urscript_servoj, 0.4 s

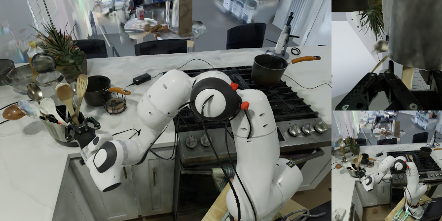R joints -17 29 46 -123 -150 95 143, 721 188 159, 95 -24 22, 25 97 -1, 43. Camera 6 438 756, 50 -58 -65, -75 -66 0
servoj([-0.2911, 0.5068, 0.7991, -2.1424, -2.6165, 1.6593, 2.5034])
rq_move(126)

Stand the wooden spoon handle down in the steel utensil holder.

servoj([-0.2354, 0.3810, 0.8186, -2.3022, -2.5032, 1.5724, 2.5645])
rq_move(129)
